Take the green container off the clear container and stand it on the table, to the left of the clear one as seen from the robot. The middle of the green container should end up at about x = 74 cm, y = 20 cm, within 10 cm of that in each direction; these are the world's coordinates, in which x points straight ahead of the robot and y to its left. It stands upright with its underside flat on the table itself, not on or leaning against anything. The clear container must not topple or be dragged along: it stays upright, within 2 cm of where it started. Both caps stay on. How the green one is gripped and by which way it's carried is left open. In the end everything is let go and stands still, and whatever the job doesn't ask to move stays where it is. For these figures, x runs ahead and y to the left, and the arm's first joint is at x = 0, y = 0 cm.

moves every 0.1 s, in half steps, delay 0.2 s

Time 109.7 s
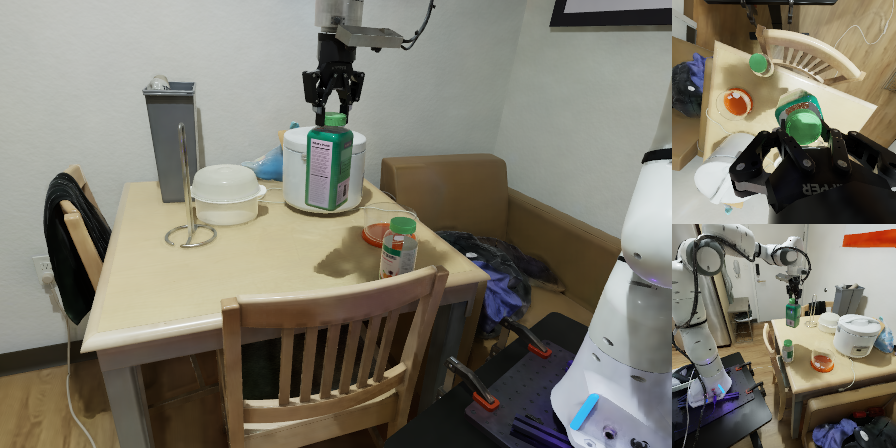C525 R494545464498600500424498435058e589474388

R325574553501500494490
R340600551503500494490
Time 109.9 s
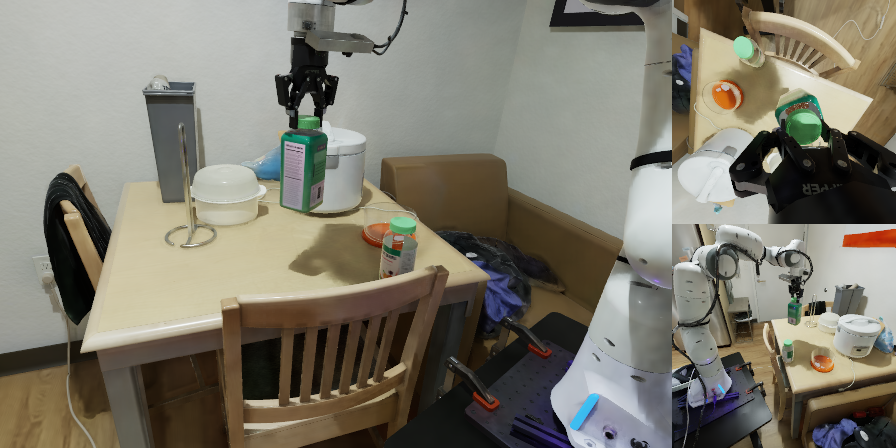C525 R481548466497600499424497435058e579480394

R352620551503500494490
R387636543505500495490
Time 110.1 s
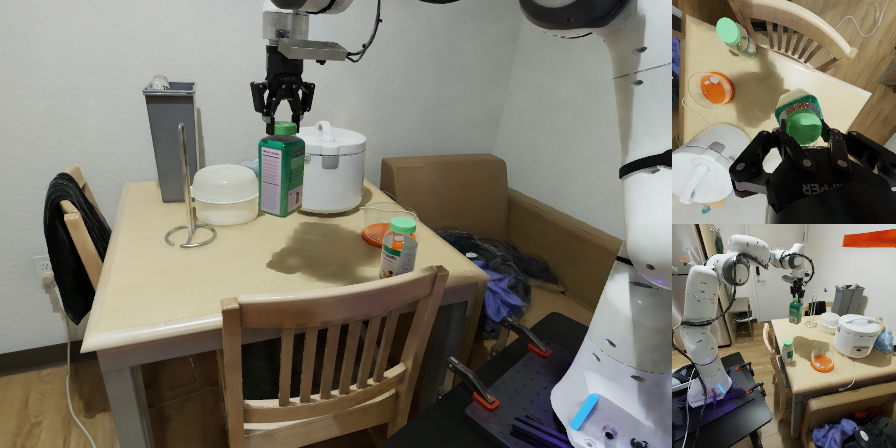C525 R467556468498600498424497435058e568490401

R418642537505500495490
R452632530506500497490
